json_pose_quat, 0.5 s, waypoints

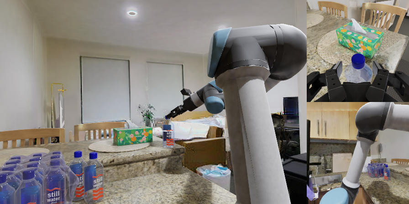R 674 -351 294, 83 23 -51, 26 -97 -1, 59. Camera 35 426 357, 71 -70 2, -70 -71 -2
{"arm": {"position": [0.674, -0.351, 0.294], "rotation": [0.068, -0.861, -0.113, -0.491], "gripper": 0.059}}

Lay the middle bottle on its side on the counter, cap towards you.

{"arm": {"position": [0.648, -0.245, 0.285], "rotation": [0.135, -0.837, -0.230, -0.478]}}
